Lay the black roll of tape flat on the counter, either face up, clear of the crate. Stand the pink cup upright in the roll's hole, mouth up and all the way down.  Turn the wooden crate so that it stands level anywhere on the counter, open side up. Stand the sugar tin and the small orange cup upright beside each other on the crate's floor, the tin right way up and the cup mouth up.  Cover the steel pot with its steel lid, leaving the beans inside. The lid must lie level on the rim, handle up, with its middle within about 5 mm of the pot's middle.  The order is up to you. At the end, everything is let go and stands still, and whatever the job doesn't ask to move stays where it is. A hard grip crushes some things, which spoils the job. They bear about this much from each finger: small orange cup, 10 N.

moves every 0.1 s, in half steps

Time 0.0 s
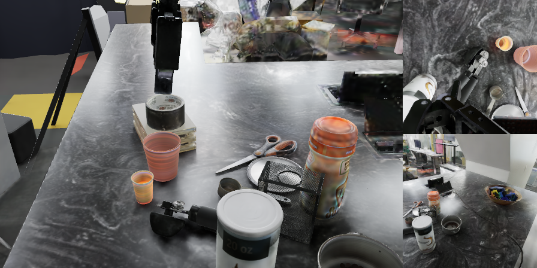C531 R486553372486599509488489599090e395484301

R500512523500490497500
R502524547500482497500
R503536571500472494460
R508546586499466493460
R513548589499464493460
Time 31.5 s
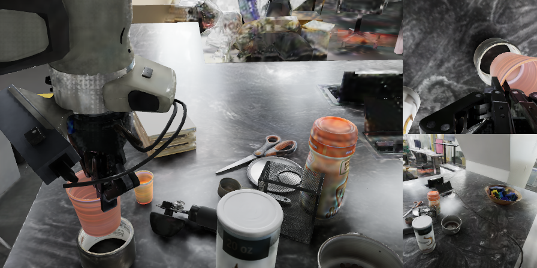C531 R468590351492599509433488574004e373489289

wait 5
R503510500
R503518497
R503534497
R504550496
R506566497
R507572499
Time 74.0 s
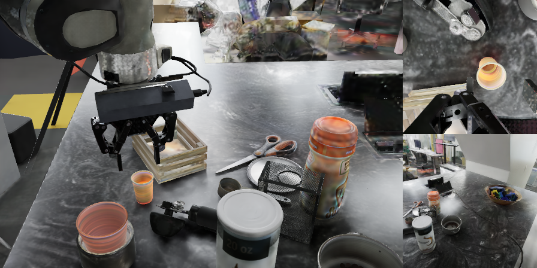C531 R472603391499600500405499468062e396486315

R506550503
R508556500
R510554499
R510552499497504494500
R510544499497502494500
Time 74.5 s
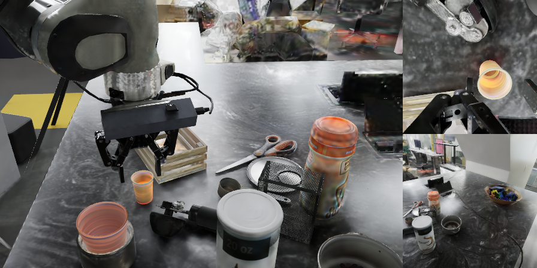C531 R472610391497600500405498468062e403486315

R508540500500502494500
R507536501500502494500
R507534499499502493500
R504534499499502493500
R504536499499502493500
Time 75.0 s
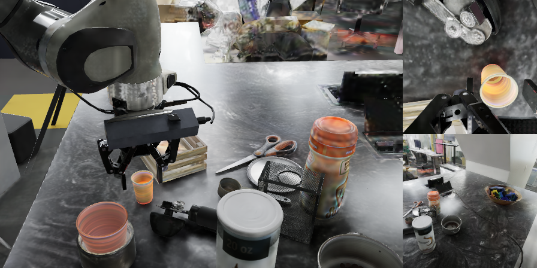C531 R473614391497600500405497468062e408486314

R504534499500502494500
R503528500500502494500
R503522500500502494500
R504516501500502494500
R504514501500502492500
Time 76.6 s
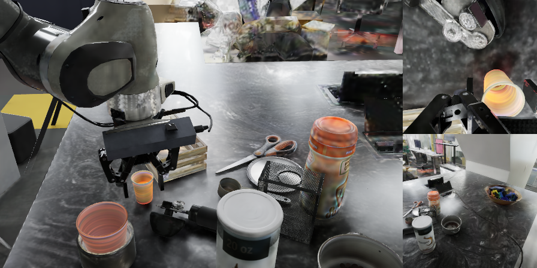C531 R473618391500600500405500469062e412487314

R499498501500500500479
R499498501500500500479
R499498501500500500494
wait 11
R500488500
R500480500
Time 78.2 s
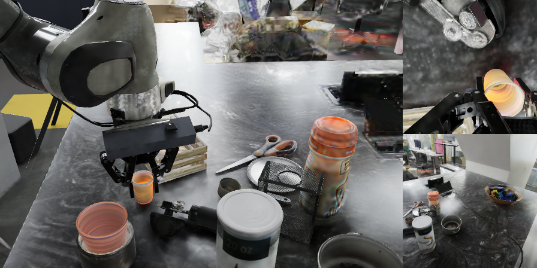C531 R473618391500600500405501469041e411487314

R494462500
R487446499
R479428502497494500500
R472416506496490499500
R470410521496488496500
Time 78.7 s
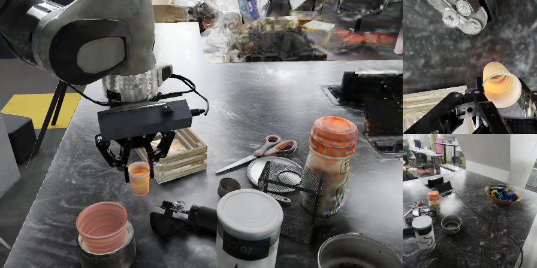C531 R471610394499600501405499469041e404486315

R471410536497486497500
R479422552499486499500
R488436567500486500500
R495458554500490503500
R505474558499490504500
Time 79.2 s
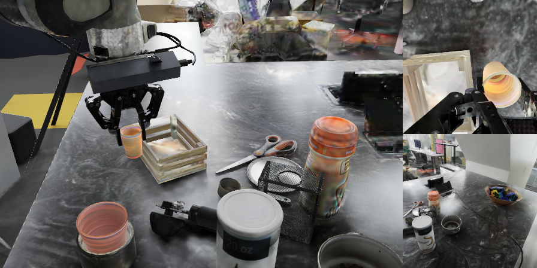C531 R467597405503600500407503462041e400486316

R513486566497490506500
R519496580500490508500
R523502590502492513500
R526510596503492514500
R525518595500492514500
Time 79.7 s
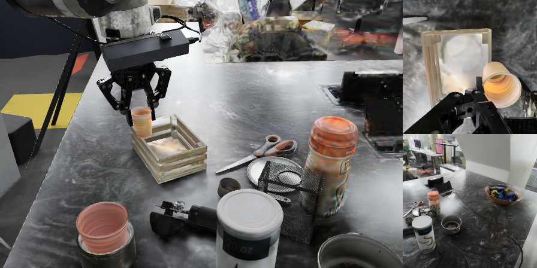C531 R471594418505600500410505457041e417489316

R522522586500492514500
R515520559497496511500
R513518547497496509500
R513514538496496504500
R514510534496496501500
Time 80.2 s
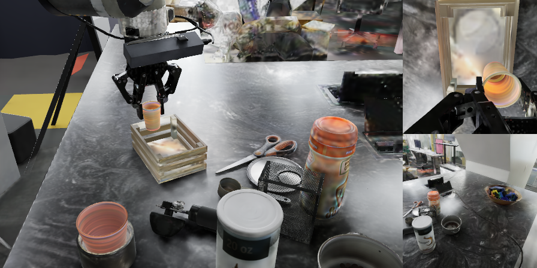C531 R474597429500600502411501455041e434496320

R512508531
R510510527
R511510523496496501500
R511512520
R511512520
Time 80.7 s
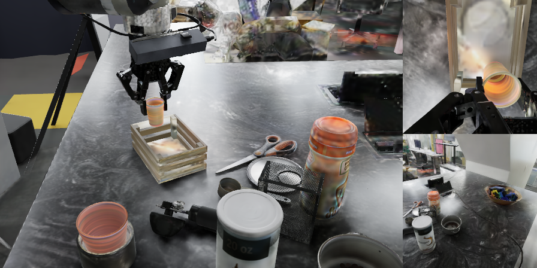C531 R475598434500600502411501454041e438498323

R511512520
R510512515
R507510510
R506508506
R504508501
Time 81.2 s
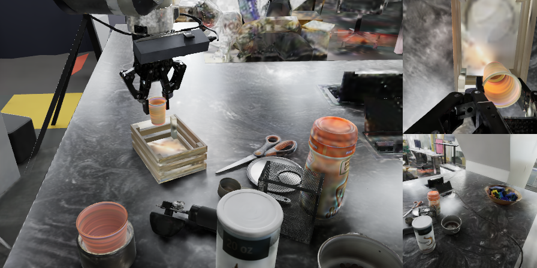C531 R476598436500600502412500453041e440500325

R506506500
R504506499
R504506501
R503506503
R501504501
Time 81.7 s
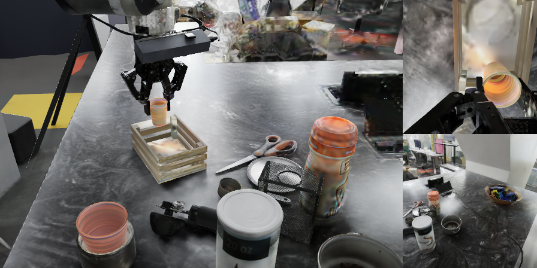C531 R476599436500600500412500453041e441501325

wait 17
R500500500
R499500501
R499504504
R499508507
R499514507
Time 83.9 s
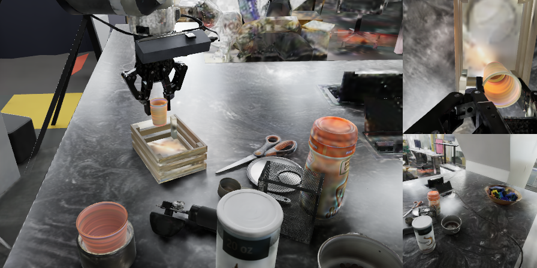C531 R476599436500600500412500453041e441502326

R499520507
R499534507
R500546506
R499560507
R499566510
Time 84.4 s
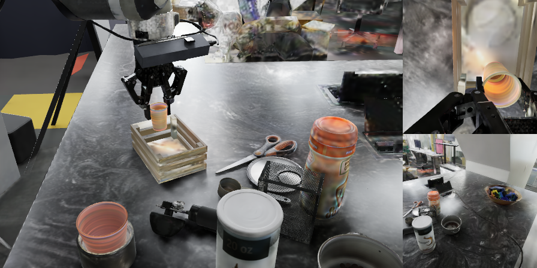C531 R476602435501600498412500453041e441502326

R497558514
R499554516
R499548516
R499544516
R497542514
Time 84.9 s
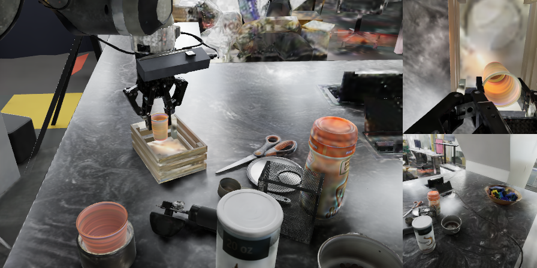C531 R476608435500600498412499453041e443504328

R497540514
R497540514
R497542514
R497538514
R497534514
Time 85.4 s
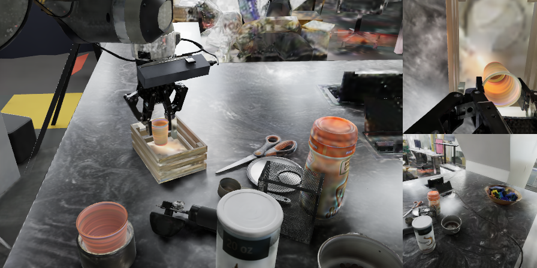C531 R476611436501600498412499453041e444505328

R497528514
R499524513
R499522513
R499522513
R497520511
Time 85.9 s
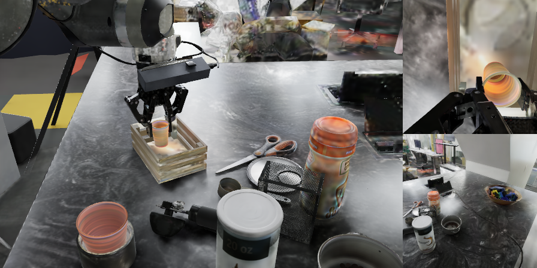C531 R476613437500600499412500453041e445506329

R496516507
R499508504
hold
R501496499
R501494499
R501494499
R501494499
R501494499
R501494499
R501494499
R501494499
R501494499
R501494499
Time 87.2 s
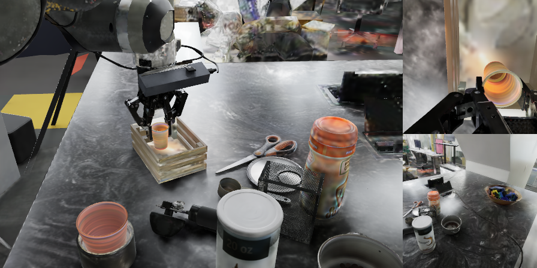C531 R476615437500600500412500453041e446507329

R501496499
hold
hold
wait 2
R499500499500498500508
R499500499500498500508
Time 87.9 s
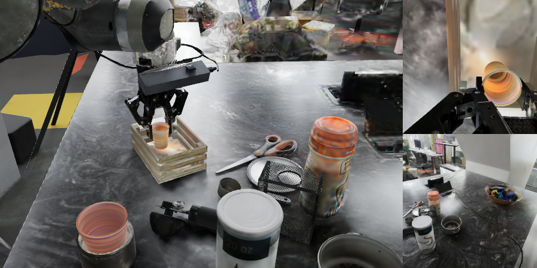C531 R476615437500600500412500453041e446507329

R499500499500498500508
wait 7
R500488497
R500474497
R501450496
R501432496
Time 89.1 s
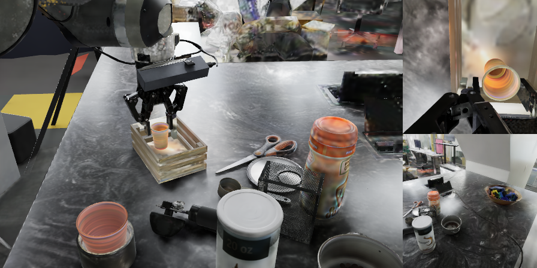C531 R476613438501600500412501452049e445506329

R506422491499504501500
R507420493499508504500
R518432487500518506500
R528442486500526506500
R545462480501538507500
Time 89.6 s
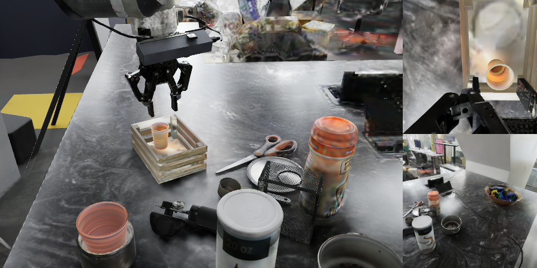C531 R480599435504600499409503458049e440501326

R555476476501548507500
R565488474501556507477
R568496474500558506477
R568498477500560506477
R566500481503560506492
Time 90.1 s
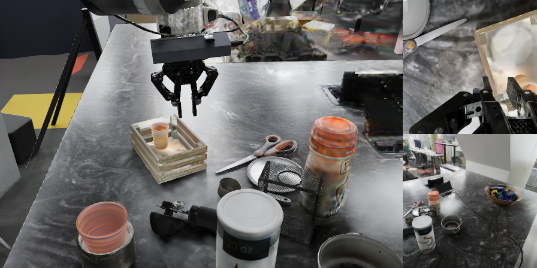C531 R493597429505600498401504485026e441501324

R565500485503560506500
R566504487503560506500
R566506490503560506500
R566510495503560508500
R566512498503560508500
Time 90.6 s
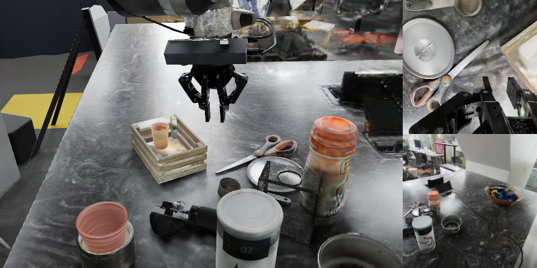C531 R509596422507600497403507523026e443502324

R568516502503560508500
R569518504504560507500
R569520504504560507500
R569520504504560507500
R571518502504560507500
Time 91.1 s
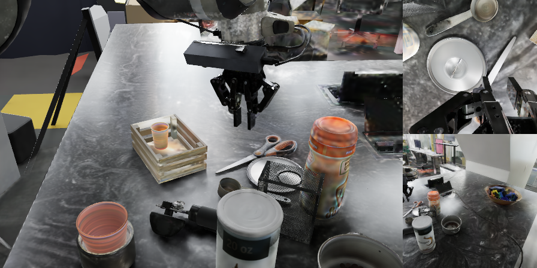C531 R523597417507600495417508555026e448506325

R548516511504544507500
R544516512504540507500
R538516515503540508500
R538516512503540508500
R527516518503530508500
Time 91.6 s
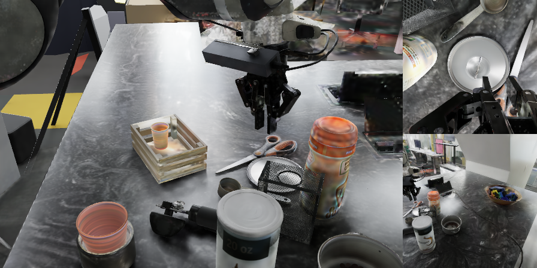C531 R532597414506600494432508573026e451510327

R524518518504526507500
R520518520504524507500
R519518518503524506500
R517516517501522507500
R517516517501520507500
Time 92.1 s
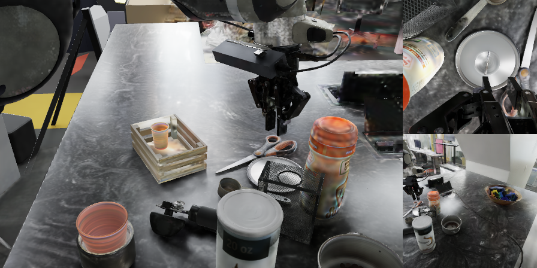C531 R537597413506600494440508580026e453513329

R517516517503520506500
R517518517504520507500
R511518517504518507500
R504518518503514508500
R499516521501510507500
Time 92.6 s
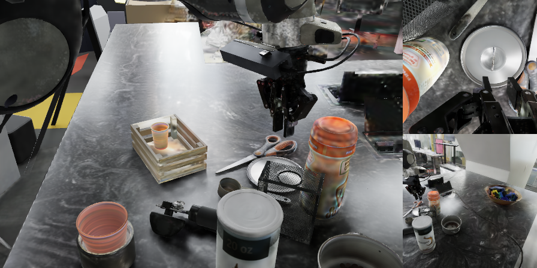C531 R540598412505600494446508584026e455515329

R497516523503508506500
R495516523503508506500
R496516521503508506500
R499514518501506504500
R502510513
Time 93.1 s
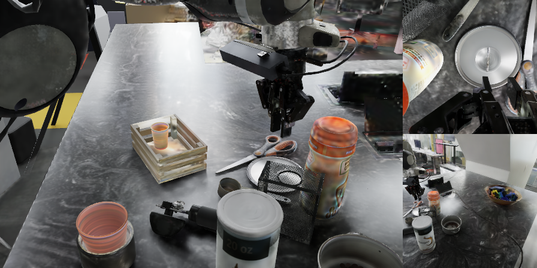C531 R539599415503600495448506585026e455517331

R504504507
hold
R501496499
R499496496
R497496497
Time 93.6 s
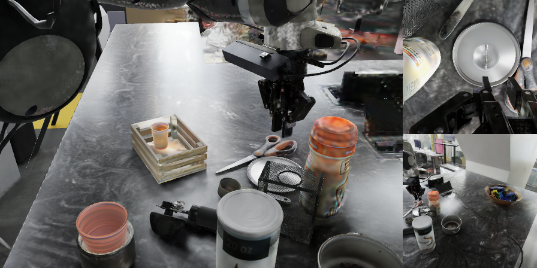C531 R540600416503600495449506586026e456518332

R496498496
R496498496
R496498496
R496498496
R496498496
R496498496
R496498496
R496498496
R496498496
R496500496
R497500497
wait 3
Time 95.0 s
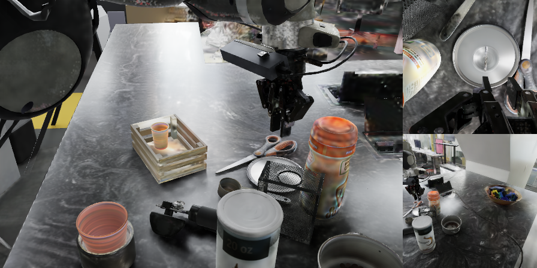C531 R539600415503600495448506585026e455518332

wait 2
R501512493501498501500
R500522489501496501500
R498540484501494501500
R498552484503490500500
R497558486503490500500
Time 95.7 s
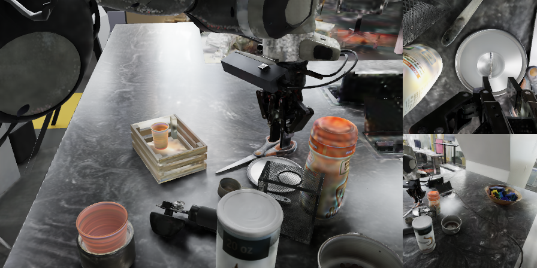C531 R539605412502600494448506585026e456518331

R497558489501490499500
R499540493501492499500
R501532499501492496500
R506528500501492496500
R507526501501492496500
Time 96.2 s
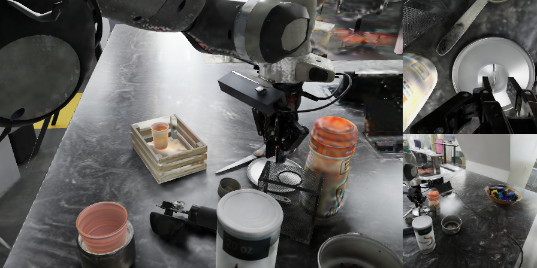C531 R537613411501600495446505584026e457518329

R510524501501494496500
R511524503501494496500
R513524504501494496500
R513520504501494496500
R514520506501494496500
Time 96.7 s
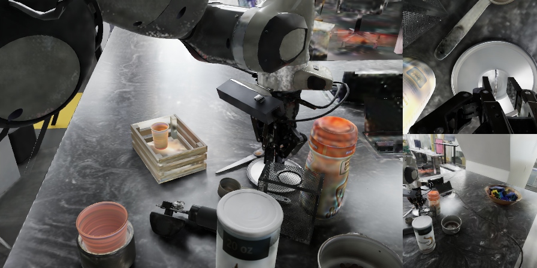C531 R536617410501600495446505584026e457518329

R513522507501494496500
R514522508501494496500
R514518508501494496500
R516514510501494496500
R516512510501494496500
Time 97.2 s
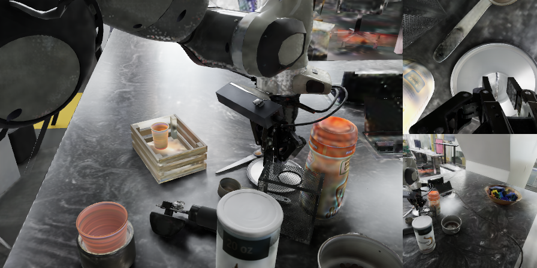C531 R536618410501600495446504584026e457518329

R516512510501494496500
R516512510501494496500
R516510507
R513510504
R510504504
